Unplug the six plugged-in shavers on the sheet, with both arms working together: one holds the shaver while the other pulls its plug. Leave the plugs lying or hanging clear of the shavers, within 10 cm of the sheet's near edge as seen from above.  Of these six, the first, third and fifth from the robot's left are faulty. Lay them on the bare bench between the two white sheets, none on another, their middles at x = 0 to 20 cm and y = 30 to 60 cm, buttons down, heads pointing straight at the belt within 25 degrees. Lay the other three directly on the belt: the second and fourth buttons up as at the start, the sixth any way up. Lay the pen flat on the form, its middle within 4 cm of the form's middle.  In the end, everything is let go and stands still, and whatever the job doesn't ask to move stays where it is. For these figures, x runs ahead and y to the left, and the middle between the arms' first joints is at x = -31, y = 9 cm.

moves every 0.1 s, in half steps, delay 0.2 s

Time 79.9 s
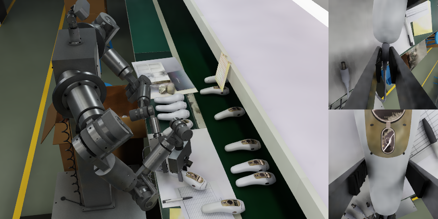C535 R519826573513599494458500409051e465802535 L498825580523576440477444420010e465772706

L474494512
L478496511500500500493
L485498506500500500492
L493500503500500500492e511492506
L498500500500500500492e514490504
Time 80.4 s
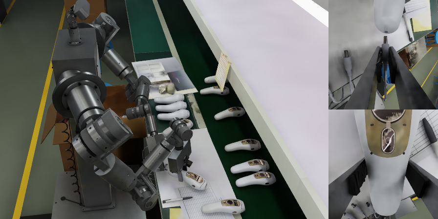C535 R519826573513599494458500409051e465802535 L493824583524576440477444420009e465774708

hold
hold
hold
R508496501 L500502500
R514490502
R544474506500496500490 L499512504
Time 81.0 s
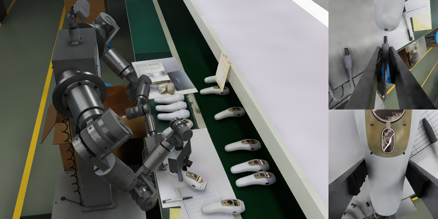C535 R519826573513599494459500409051e468801535 L493824583524576440477444420009e466773709

R569462510500492498490 L499524506
R591460499499482492490 L501532510
R605462489499472490490 L500538514
R609478472500468488490 L499528510
R611490458498466488490 L499514504
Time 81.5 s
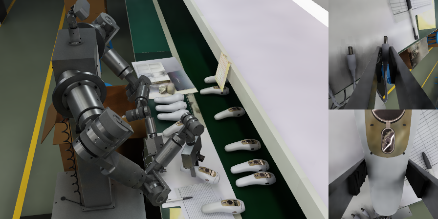C535 R539817573518598496473501404051e481796534 L493830585524576440477444420005e465775710

R611496450498468488490 L500506502500500500520
R613498448498468488490 L500502502500500500520
R611500448498470490490 L500500500500500500505e512490502
R611498448499474490490 L500498500e514488502
R611504448499484494490 L503472505
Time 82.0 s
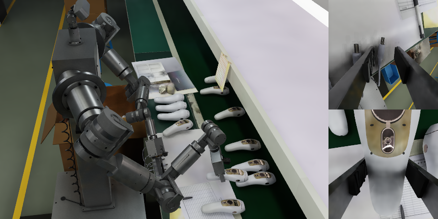C535 R570816561530595503506501400051e496790521 L492832585524576440478444420029e465776712

R611512450498492498490 L501450506
R602528465 L498430526
R594544478 L497416548
R566550492 L497442572
R538552502 L497472589
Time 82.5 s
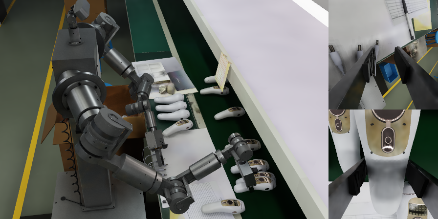C535 R600823550533594505515500401051e506783514 L492817592524577440477444420029e469774718

R516540502 L496490584e499530575
R502526502 L495500576e488532567
R500516502 L493504549
R498506502 L497504524
R500502500500500500514 L497502510
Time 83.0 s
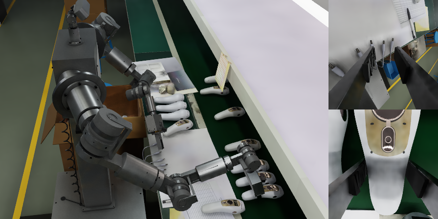C535 R605832550533594505515500401051e508781515 L492813612524576440477444420028e471778733

R500502500500500498509 L496500501
L496500499
hold
L496502499
hold
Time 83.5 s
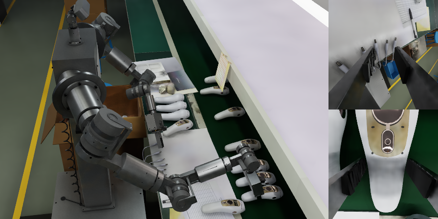C535 R605833550533594505515500401060e508781515 L492813613524576440477444420028e471779736

hold
hold
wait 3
R500496500
R498492500
R476476497
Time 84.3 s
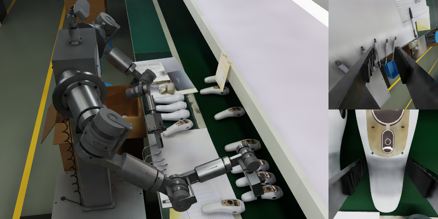C535 R605832550533594505515500401060e507782514 L491813613524576440477444420028e472779736

R456464494
R425458489
R395452485
R387466487499500504500
R384478491499500508500
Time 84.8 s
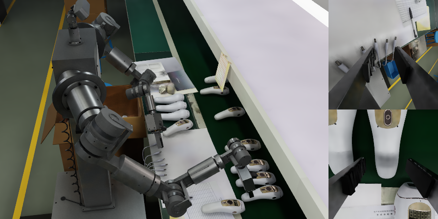C535 R588822548533594505515500401060e501788510 L491813613524576440477444420028e472779736

R382488495499498510465
R381498499498498512465
R379504500498498512490
R379506500498498512500
R381516501498498512500
